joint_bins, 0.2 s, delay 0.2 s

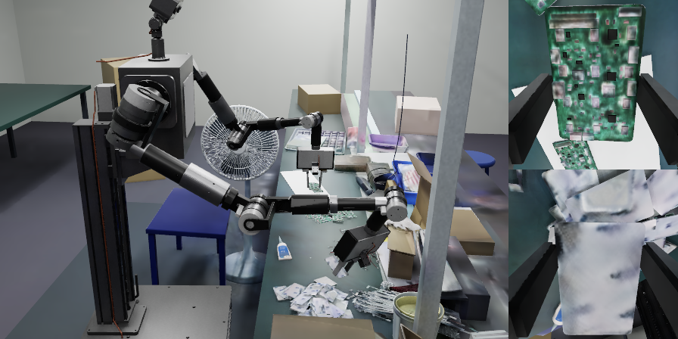R joints 152 -81 -86 -33 12 119 45, 627 -348 107, -37 24 -90, -74 -65 14, 43. L joints -120 -74 127 -89 -29 105 56, 618 371 84, 0 3 -100, -100 4 0, 43. Torso joints 557. Base. Camera 388 -1632 883, -1 94 -34, 100 1 0

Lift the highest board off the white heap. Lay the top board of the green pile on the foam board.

128 128 128 128 128 128 128 97 137 139 119 124 123 124 125 99 128 128 128 129
